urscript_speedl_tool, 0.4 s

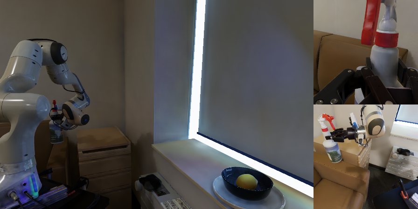R -739 280 1371, -83 4 56, 56 1 83, 43. Camera 516, 0 14 99, 100 0 0

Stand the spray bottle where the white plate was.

speedl(in_tool([-0.002, 0.137, -0.053, -0.16, 0.02, 0.01]), a=5)
rq_move(247)
